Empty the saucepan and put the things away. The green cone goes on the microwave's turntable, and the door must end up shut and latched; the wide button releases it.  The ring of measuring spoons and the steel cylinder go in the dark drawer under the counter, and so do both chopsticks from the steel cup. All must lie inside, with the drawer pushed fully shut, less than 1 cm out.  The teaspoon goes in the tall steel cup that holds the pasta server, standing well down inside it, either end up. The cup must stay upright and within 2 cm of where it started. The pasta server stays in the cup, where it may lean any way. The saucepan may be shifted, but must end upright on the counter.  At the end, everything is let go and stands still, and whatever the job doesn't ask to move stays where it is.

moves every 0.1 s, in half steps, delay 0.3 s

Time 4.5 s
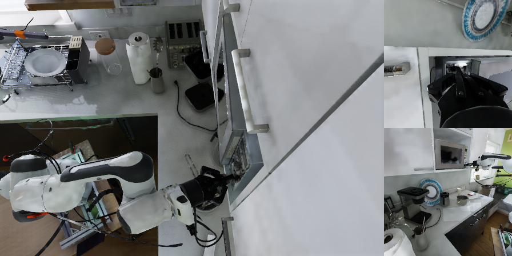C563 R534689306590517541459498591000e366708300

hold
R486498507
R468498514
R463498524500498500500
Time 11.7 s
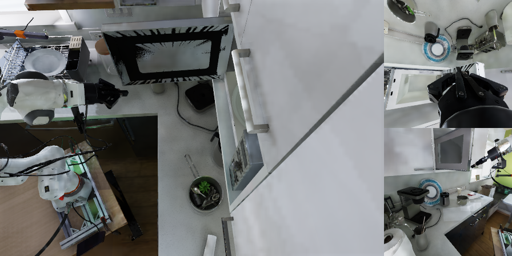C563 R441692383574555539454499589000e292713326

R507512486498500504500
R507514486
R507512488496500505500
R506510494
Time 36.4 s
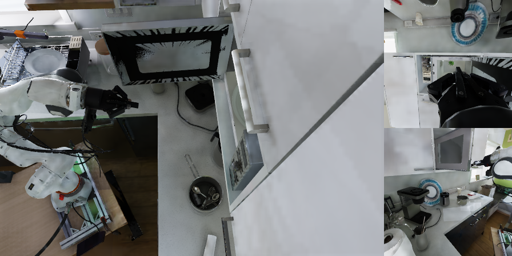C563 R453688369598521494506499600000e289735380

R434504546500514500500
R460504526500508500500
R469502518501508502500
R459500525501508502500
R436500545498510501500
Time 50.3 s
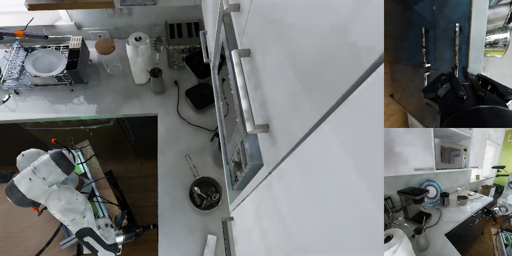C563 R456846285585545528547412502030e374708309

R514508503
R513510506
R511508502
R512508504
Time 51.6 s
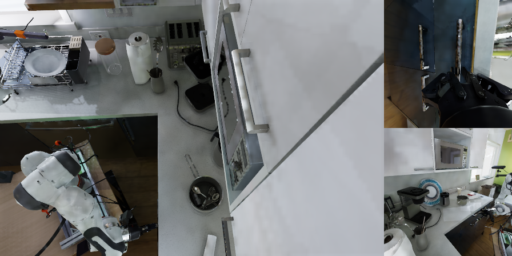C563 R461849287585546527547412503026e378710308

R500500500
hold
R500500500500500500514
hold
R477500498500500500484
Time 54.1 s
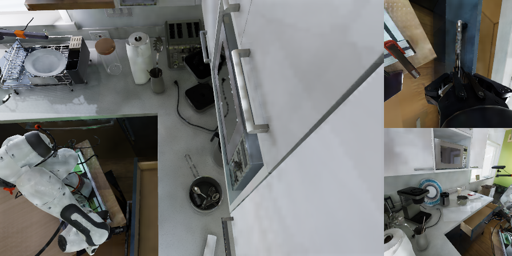C563 R417848283555580524582443505016e353698323

R464512500
R467512500
R471512500
R471512500
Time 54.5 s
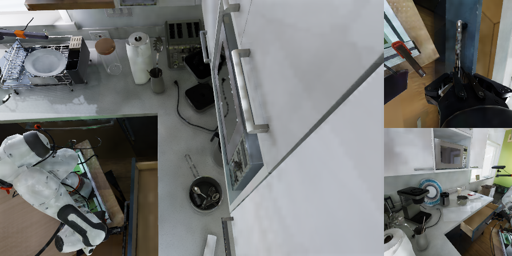C563 R414848283555580525582443505016e352698324

R474512500
R479512502
R484512501
R487512502
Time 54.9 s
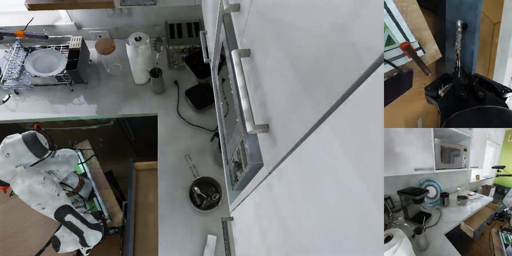C563 R411848283555580525582443505016e350698324

R487512502
R487512502
R487512502
R487512502
R487512502
R487512502501498504518
R487512502501498504518
R487512502501498504518
R491506501501500502510
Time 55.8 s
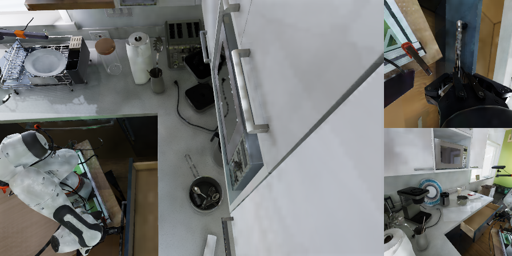C563 R411848283555580525582443505016e350698324

hold
hold
hold
hold
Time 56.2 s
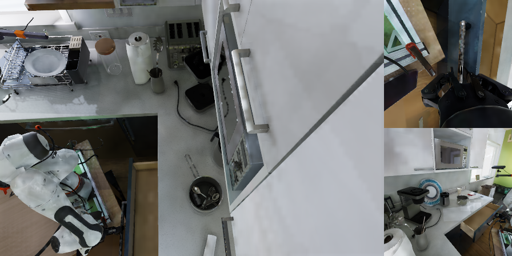C563 R410850283553581525583444505034e350698324

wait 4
R492476496
R483452489
R489422498
R502414513
R514412532497494502510
R519412540493488504510
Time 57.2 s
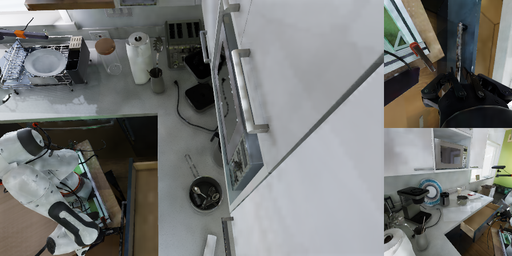C563 R407841281554580525582443505034e341697332

R517420544491480504507
R515426538487474506500
R512434533487472506500
R515436533484470505500
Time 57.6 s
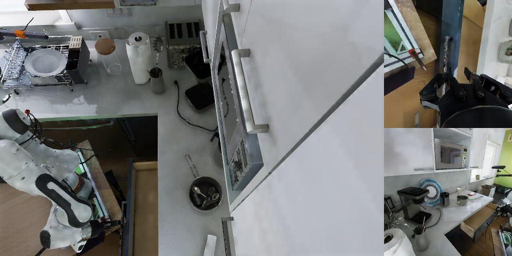C563 R410823289550583526582445516044e325700351

R515438533486470504500
R515438533486470504500e484524544
R518436534486470504500e487522538
R515436533484470505500
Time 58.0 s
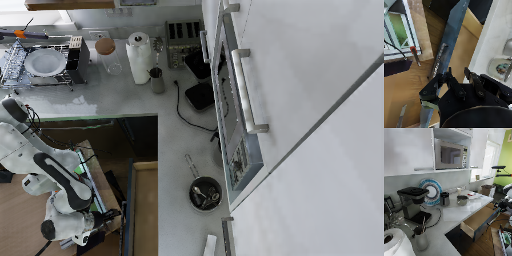C563 R413810296541587527578451540044e316706364

R509464521492484503500
R506488508
R502506499
R507500500
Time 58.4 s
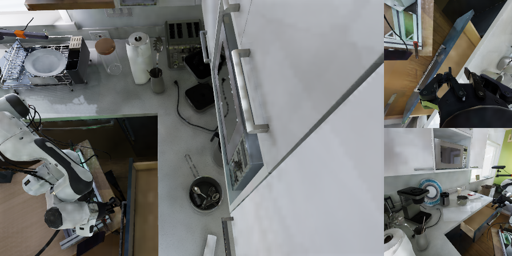C563 R415798302533591525570459558044e313709370

R508496502
R507498503
R504498502
hold
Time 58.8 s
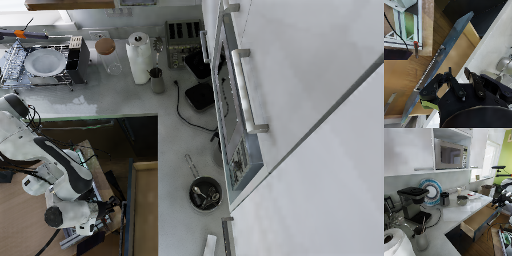C563 R415799301533591525570458557044e313710370

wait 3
R504498499498496501500e501496494
R514490496496490501500e508488483
R530480487491482504500e518476462
R544472480487472506500e530466444
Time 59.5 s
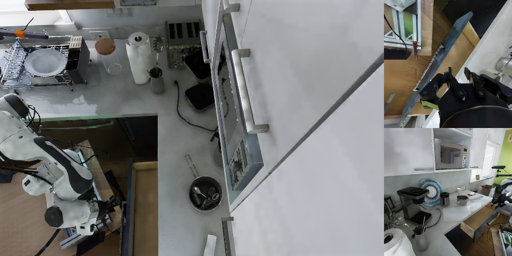C563 R415798302534591526569458558044e314708368

R561466476486464507500e545458427
R578464473484460508500e559458418
R593464470479454509500e571462412
R611470472478450510500e586468409
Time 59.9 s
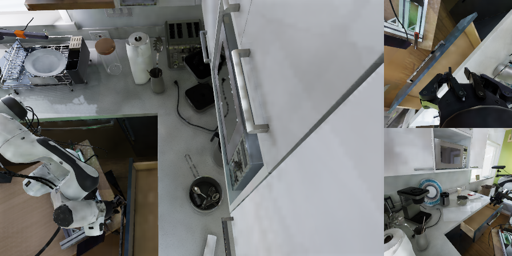C563 R425793299526594524557466575044e319704359

R625476475475448509500e603478413
R638486481474444508500e616488421
R649494490472444509500e625502434
R655504498472444509500e632516446
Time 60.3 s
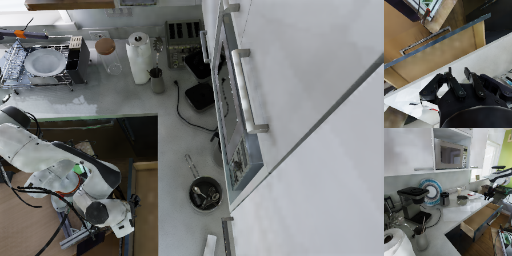C563 R447787294513598515526482595044e337698343

R655512510471446507500e634528459
R650520523473448506500e626538477
R642524533473450506500e619546491
R632530540474456505500e611552505
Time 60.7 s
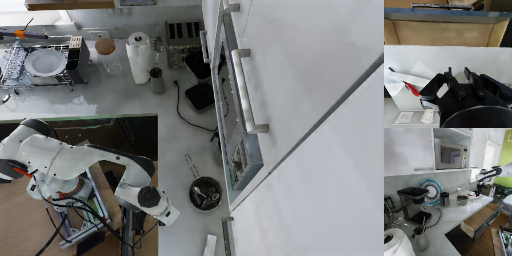C563 R480789295505600498483503598044e363700332

R616532541476462504500e596554511
R595528538478466503500e576550514
R576522536482472502500e559544516
R554514527488482501500e542532513
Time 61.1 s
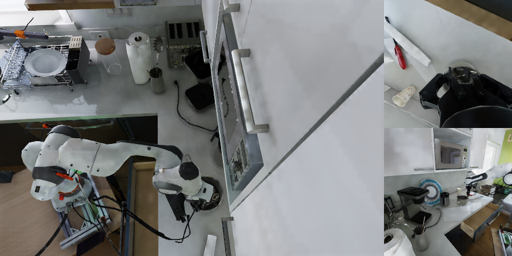C563 R508796305505598482450518585044e385710331

R530504509493490500500e522518507
R508496497e506506501
R500496493
R497496492
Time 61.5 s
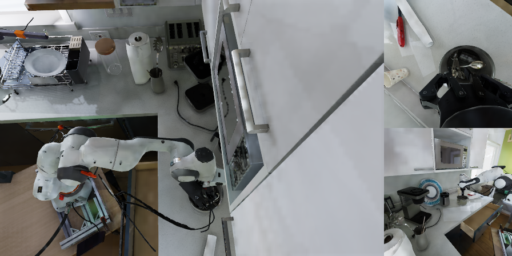C563 R520801312508596475437525574044e395717333

R498496494
R498496494
R498496494
R498496497
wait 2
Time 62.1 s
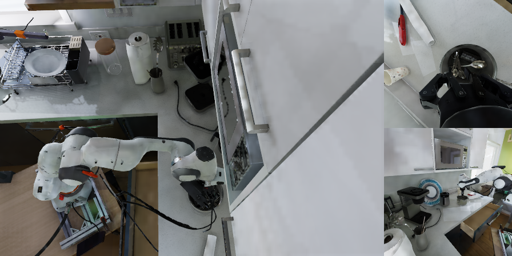C563 R520800311508596474437525573044e396717333

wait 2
R502530496
R503558493
R506572491
R506556491
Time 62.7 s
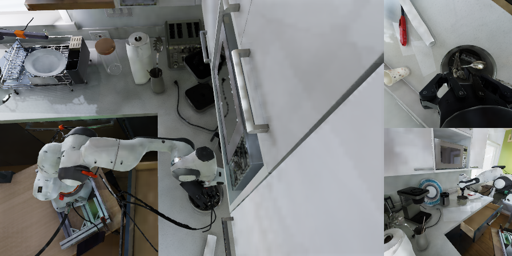C563 R520801311508596474437525573044e396718333

R502534496
R502528499
R503524498
R504520495
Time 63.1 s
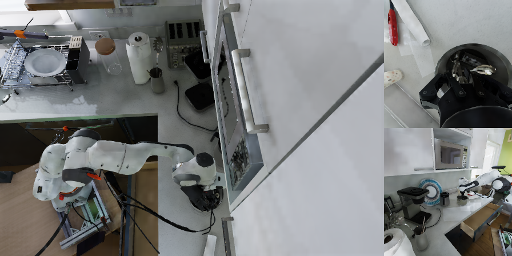C563 R520814310508596474437525573044e399720332

R504516495
R502516496
R503512498
R502512499
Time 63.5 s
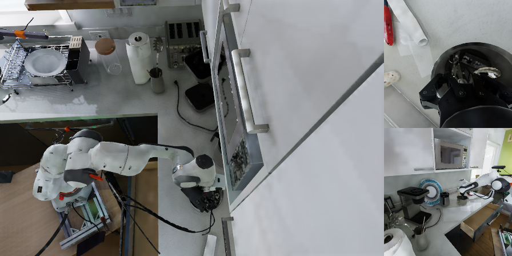C563 R521818310508596474437525573044e400721332

R503514501
R503516498
R503512498
R503506498
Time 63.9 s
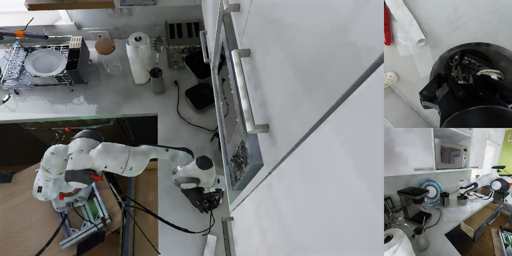C563 R521820309508596474437525573044e400722332

hold
hold
hold
R502500499500500500460
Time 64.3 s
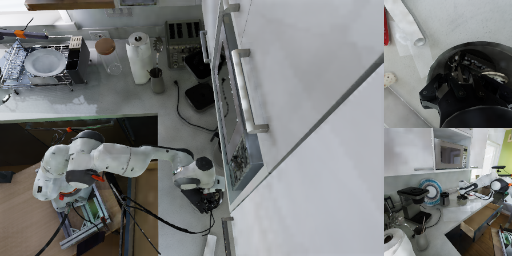C563 R521822309508596474437525573044e401722332

R502502499500500500460
R502502499500500500460
R502500499500500500469
R500498500500500500478
R500500500500500500485
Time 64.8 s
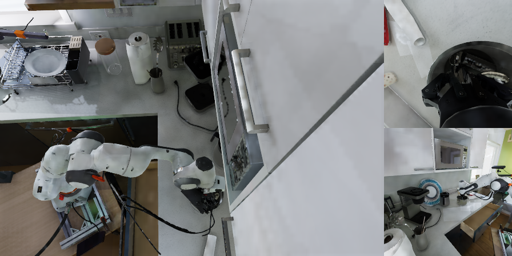C563 R521822309508596474437525573022e401722332

R500500500500500500485
R500500500500500500485
hold
hold
